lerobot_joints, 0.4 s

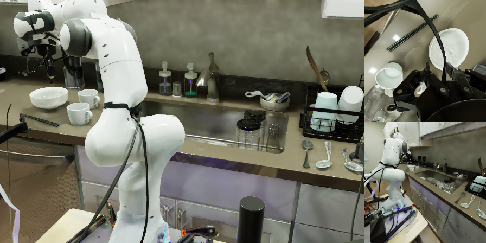R joints 43 34 16 -68 -14 113 106, 473 616 163, 16 13 -98, 70 68 21, 45. Camera -741 -364 604, 87 28 -40, 31 -95 0
{"j1.pos": 42.6, "j2.pos": 34.1, "j3.pos": 16.2, "j4.pos": -68.4, "j5.pos": -14.2, "j6.pos": 112.8, "j7.pos": 106.3, "grip.pos": 51}

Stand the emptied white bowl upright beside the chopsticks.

{"j1.pos": 42.1, "j2.pos": 34.7, "j3.pos": 16.6, "j4.pos": -68.9, "j5.pos": -12.5, "j6.pos": 111.9, "j7.pos": 104.8, "grip.pos": 51}
